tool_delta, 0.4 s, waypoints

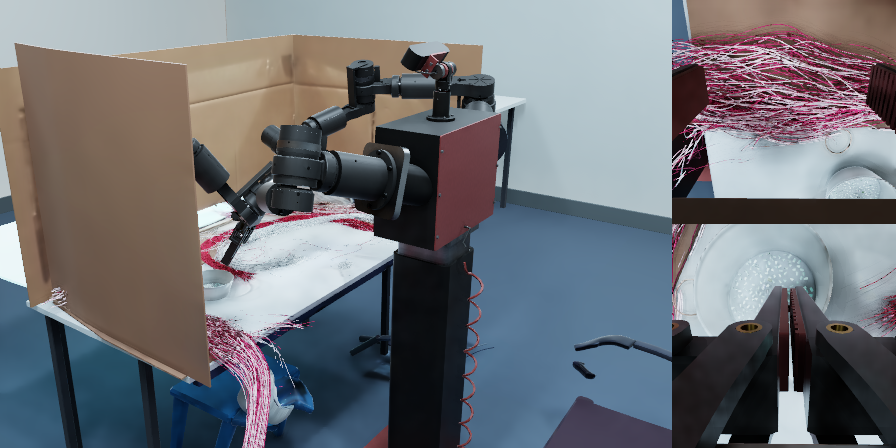R -306 753 1777, -51 85 -12, 19 25 95, 2. L -388 655 1479, -1 100 -3, -82 1 58, 86. Camera 848, 0 34 94, 100 0 0

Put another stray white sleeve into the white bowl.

R496476555508504485498 L500500500
